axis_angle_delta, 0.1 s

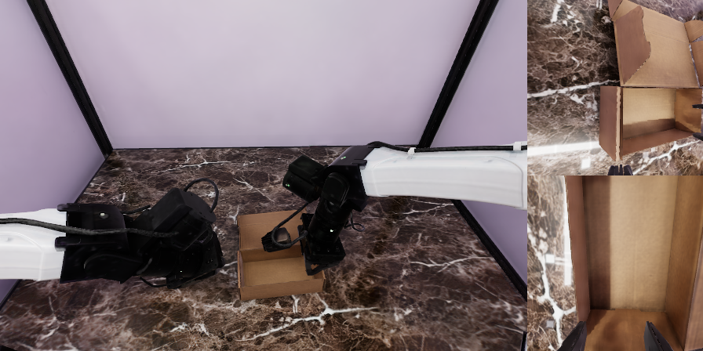R 230 -89 69, -6 20 -98, 100 7 -5, 45. L 201 93 115, 43 -40 -81, 11 -87 49, 0. Camera -87 1 580, 76 0 -65, 0 -100 -1

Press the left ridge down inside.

right position: 0.7 -0.6 1.5; rotation: 0.99 -0.11 -0.04 12.2; gripper: 3.4
left position: 0.0 0.0 0.0
